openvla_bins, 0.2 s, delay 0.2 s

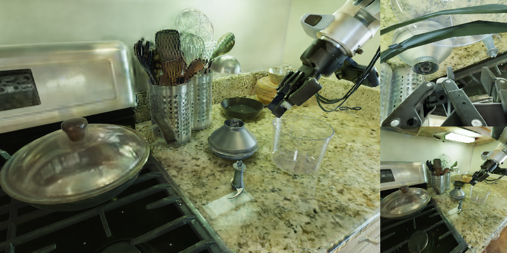R 196 -40 548, -59 75 31, -5 35 -94, 41. Camera 366, -1 -89 -45

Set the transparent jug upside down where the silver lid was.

138 127 139 128 119 138 98
